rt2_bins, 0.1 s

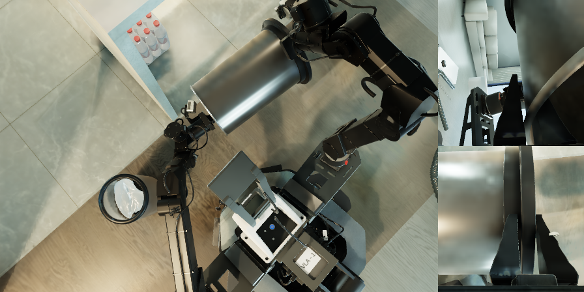R 313 -390 755, 52 -24 -82, -19 -97 17, 11. L 348 -178 517, -22 -96 18, 6 17 98, 6. Camera 183 26 1405, 10 -11 -99, -73 -68 0

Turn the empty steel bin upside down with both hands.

0 128 127 130 126 129 128 255 128 126 128 126 128 128 255
